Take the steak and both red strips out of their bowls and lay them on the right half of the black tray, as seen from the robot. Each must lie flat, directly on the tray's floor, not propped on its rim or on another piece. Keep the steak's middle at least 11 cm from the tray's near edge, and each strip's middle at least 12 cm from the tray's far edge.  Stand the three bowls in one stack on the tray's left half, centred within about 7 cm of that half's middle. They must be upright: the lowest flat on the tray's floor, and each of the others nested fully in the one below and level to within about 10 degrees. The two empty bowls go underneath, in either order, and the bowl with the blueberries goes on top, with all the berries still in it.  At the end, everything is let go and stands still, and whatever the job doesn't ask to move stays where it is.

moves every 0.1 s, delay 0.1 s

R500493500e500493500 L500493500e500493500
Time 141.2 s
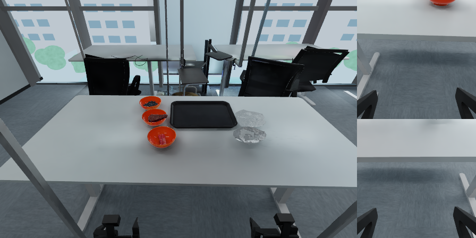C536 R574659323499538592600502501089e570645164 L453660323499537593600498502089e462645164 E500536

R501486499e500486499 L501489499e500486500
R501480500e500480499 L501483499e500480500
R501478500e500478500 L500480500e500478500
R501477500e501477500 L500479500e500477500
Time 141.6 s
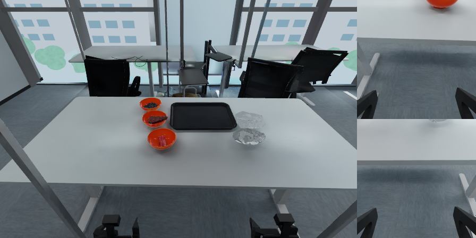C536 R575655323499538592600502500089e570642164 L454655322499537593600498501089e462642164 E500536

R501476499e501477499 L500479500e500477500
R501476499e501477499 L500480499e500477500
R500477500e500478500 L500480500e500478500
R500477500e500478500 L500479500e500478500
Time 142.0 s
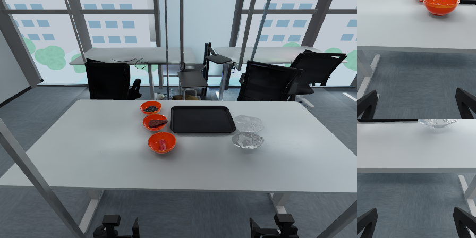C535 R574656329499538592600502501089e570643171 L453656329499537593600498502089e461642170 E500536

R500477500e500477500 L500479500e500478500
R501477500e500477500 L500479499e500477499
R501477500e500477500 L501479499e500477499
R501477499e501477499 L501479499e500477500
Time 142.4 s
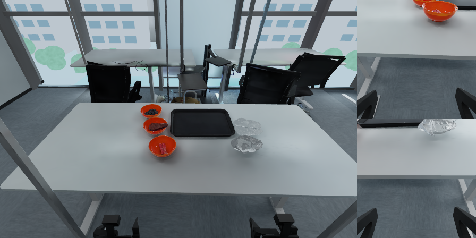C536 R574660323499538592600502500089e569647165 L453660323499537593600498501089e460647165 E500536

R501477499e501477499 L500479500e500478500
R501479500e500480500 L500481500e500480500
R501486500e500487500 L500488500e500487500
R501492500e500493500 L500495499e500493500
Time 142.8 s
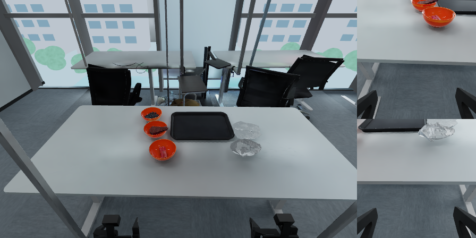C535 R573658324500538592600502500089e567646165 L452658324500537593600498501089e458645166 E500536

R500497500e501497499 Le500497500
R501498500e500498500 Le500498500
Re500498499 Le500499500
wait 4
B504499497
B509498495
B514497494
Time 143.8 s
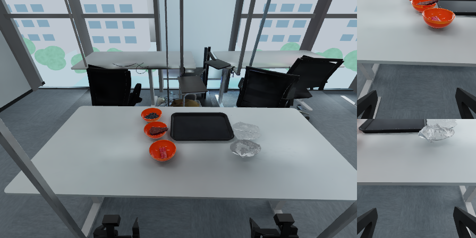C535 R573658326499538592600502500089e568644168 L452658326499537593600498501089e460644168 E500536

B518496494
B519495494
B520494494
B520494494
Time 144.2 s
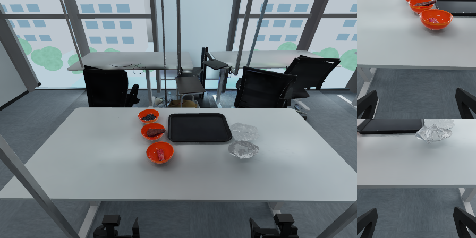C535 R575659327497538592600502502089e573645168 L454659324498537593600498503089e465645166 E500536

B520494494
B520495494
B519495494
B519495494
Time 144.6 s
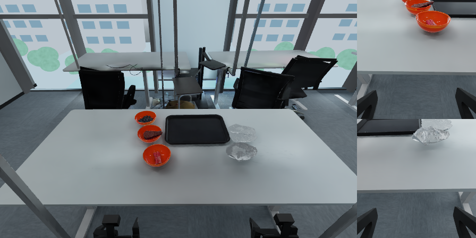C535 R575658330501538592600502498089e567645172 L454658333501537593600498499089e459645174 E500536

B519495494
B520494494
B520494494
B520494494
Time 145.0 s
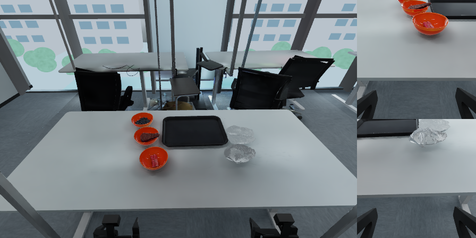C535 R574659325499538592600502501089e570646166 L453659324499537593600498502089e461646166 E500536

B520495494
B520495494
B520495494
B520495494
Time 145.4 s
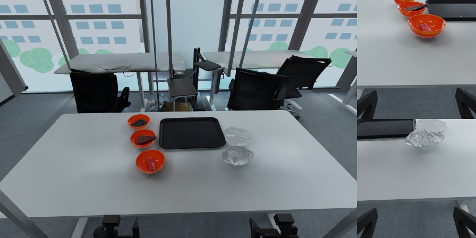C535 R576659326499538592600502500089e571645168 L455658326499537593600498501089e463645168 E500536

B519494494
B519494494
B519494494
B520495494
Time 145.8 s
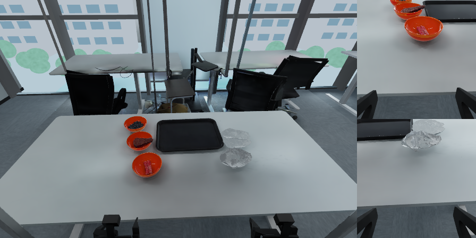C535 R572658330498538592600502501089e569645172 L451658329498537593600498502089e460644171 E500536

B520495494
B520495494
B520495494
B520495494
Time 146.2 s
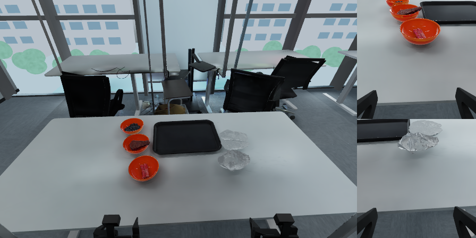C535 R577662329499538592600502500089e572648171 L456661329499537593600498502089e464648171 E500536

B520495494
B519495494
B519494494
B519494494
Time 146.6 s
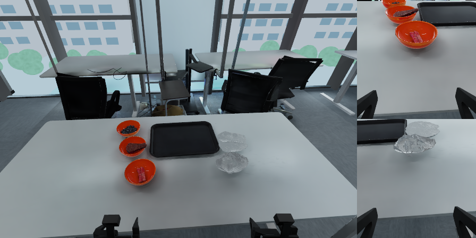C536 R575663326499538592600502500089e571650167 L454663326499537593600498502089e462650167 E500536

B520494494
B520495494
B520495494
B520495494
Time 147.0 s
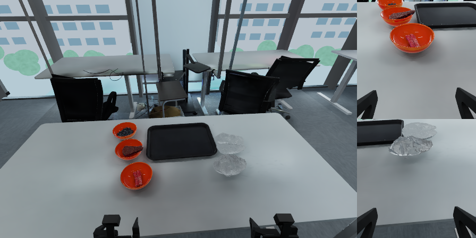C536 R573663324499538592600502500089e568649165 L452663324499537593600498501089e459649165 E500536

B520495494
B520495494
B520495494
B519495494
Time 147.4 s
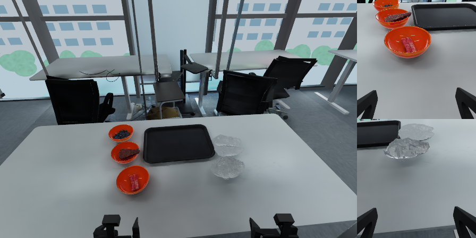C536 R572662324499538592600502500089e566648165 L451662324500537593600498501089e458648165 E500536

B519495494
B519495494
B520495494
B520494494
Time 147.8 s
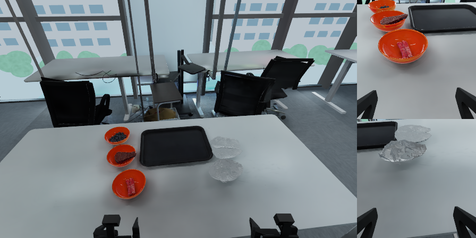C535 R572660325499538592600502500089e567647166 L451660325500537593600498501089e458647167 E500536

B520494494
B520494494
B520495494
B520495494
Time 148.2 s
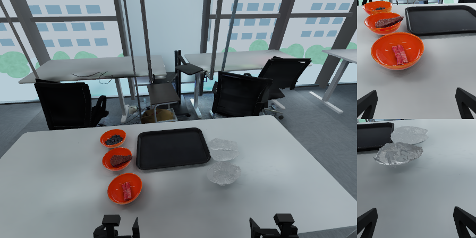C535 R576660324498538592600502501089e573646165 L455660322499537593600498502089e464646164 E500536

B520495494
B520495494
B519495494
B519495494
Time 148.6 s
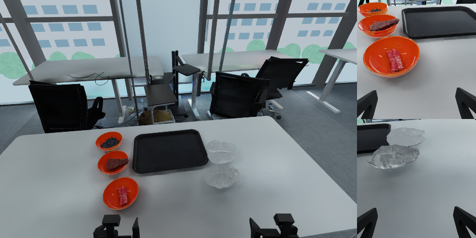C534 R573658322499538592600502501089e568644164 L452657322499537593600498502089e460644163 E500536

B519495494
B520495494
B520495494
B520495494
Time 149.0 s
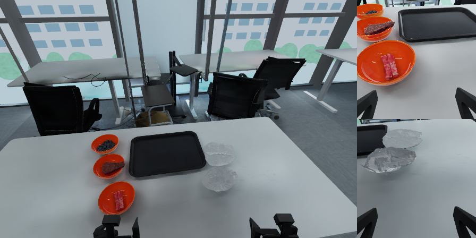C536 R574662325499538592600502500089e570649166 L453662325499537593600498501089e461648166 E500536

B520495494
B520495494
B520495494
B520495494
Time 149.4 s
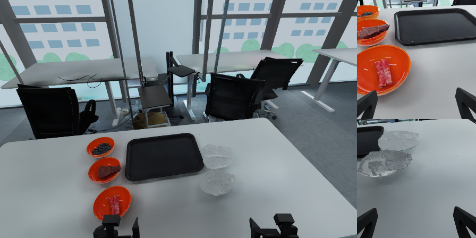C535 R571659330500538592600502499089e565645171 L450658330500537593600498501089e456645172 E500536

B520495494
B519495494
B519495494
B519494494
